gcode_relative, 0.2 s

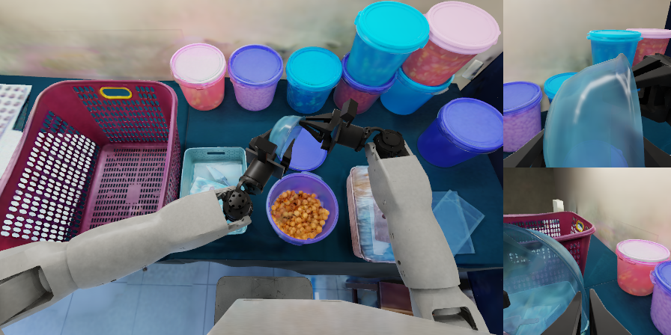R 548 -72 350, 35 94 0, 94 -35 -1, 6. L 499 -9 348, 86 -51 -1, -51 -86 1, 60. Base. Head 0 66. Camera 166 61 896, 41 1 -91, 1 -100 0

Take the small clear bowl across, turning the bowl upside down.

T1 G91 G1 X0.0 Y-0.8 Z0.1 A0.1 B0.0 C0.1 S0.0
T2 G91 G1 X1.1 Y1.0 Z-0.2 A-0.1 B-0.1 C0.3 S48.7
